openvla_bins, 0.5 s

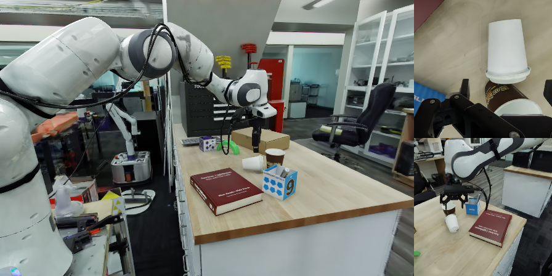R 229 45 925, 10 90 42, 30 -43 85, 88. Camera 439, -2 -96 -28

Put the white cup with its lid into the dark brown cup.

128 129 128 128 128 129 255
